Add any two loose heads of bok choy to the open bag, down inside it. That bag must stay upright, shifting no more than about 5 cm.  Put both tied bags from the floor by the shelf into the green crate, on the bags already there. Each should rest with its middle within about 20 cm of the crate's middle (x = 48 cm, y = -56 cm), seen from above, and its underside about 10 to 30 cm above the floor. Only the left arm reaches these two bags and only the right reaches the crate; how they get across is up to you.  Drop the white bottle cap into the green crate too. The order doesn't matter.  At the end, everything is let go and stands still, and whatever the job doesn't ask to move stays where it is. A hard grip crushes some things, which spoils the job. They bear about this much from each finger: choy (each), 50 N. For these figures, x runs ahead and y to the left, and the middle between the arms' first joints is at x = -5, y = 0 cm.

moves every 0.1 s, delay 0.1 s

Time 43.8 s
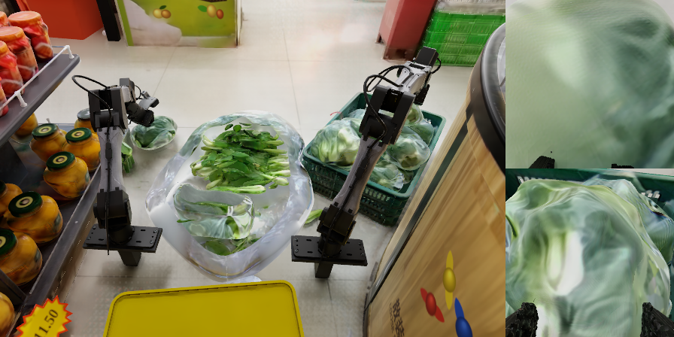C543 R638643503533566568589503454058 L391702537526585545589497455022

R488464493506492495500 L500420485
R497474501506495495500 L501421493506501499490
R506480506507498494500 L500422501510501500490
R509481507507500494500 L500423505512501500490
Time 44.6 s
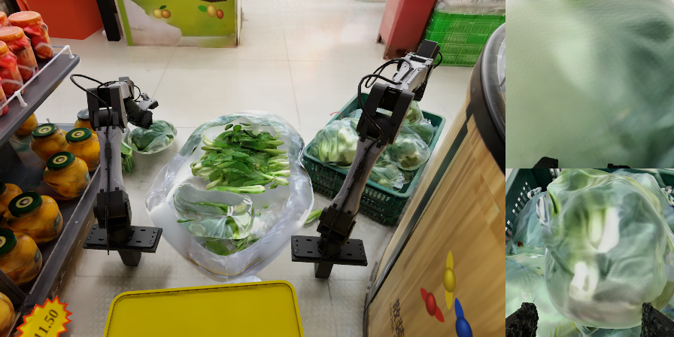C543 R631638499525567570593504463058 L391700527526592531589489456019

R510479507507501494500 L500428520518501500490
R508482506506501495500 L499432524520501501490
R506485504504501496500 L500440523519501501490
R492487498503495497500 L502439515516502500490
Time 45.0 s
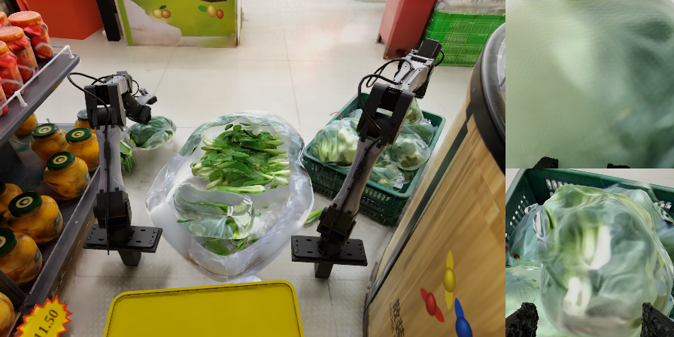C543 R633635500528563573593503462058 L391692527526591534589491455019

R480490492502490498500 L503443505512503500490
R469494486501485500500 L504449495507504499490
R473500488500487501500 L503467492503504500490
R471506490499486502500 L506474483501507499490
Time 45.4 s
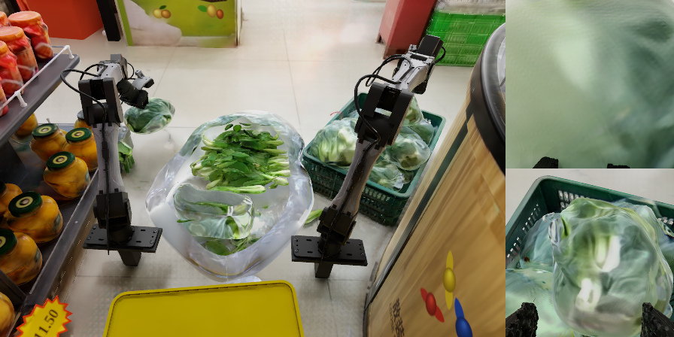C543 R629629498524559577595500470058 L392673529527585545588497453019

R468512490497484503500 L507478476500510499490
R462516487496482503500 L509475469499512499490
R467514489496485503500 L507482473499510499490
R464514488496484504500 L509483471499511499490
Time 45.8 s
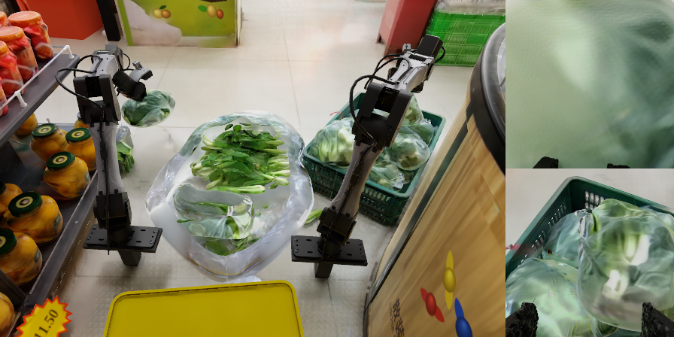C543 R622627495515557581598499483058 L394662524530584545584498446019

R460514489496483504500 L510487469498512498490
R454518487494481505500 L512488465496514498490
R460520488494484506500 L510495470496512498490
R459520488493483506500 L514494470496513497490
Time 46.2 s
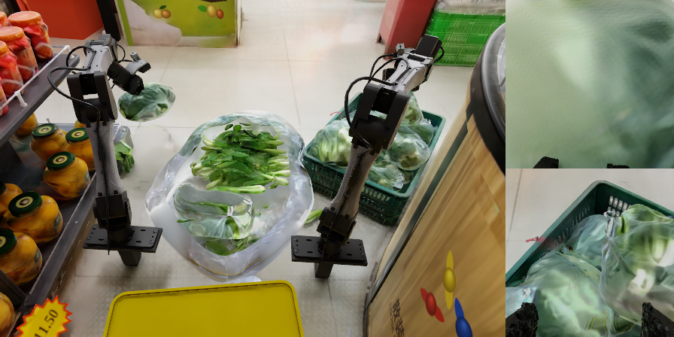C543 R614625492504555583600496497058 L397651516535583543578500437019

R456521489493482506500 L518491470497514497490
R451522488492480507500 L522487466497515496490
R456522489492483507500 L520491471497513496490
R454521489493482507500 L527493472497514496490
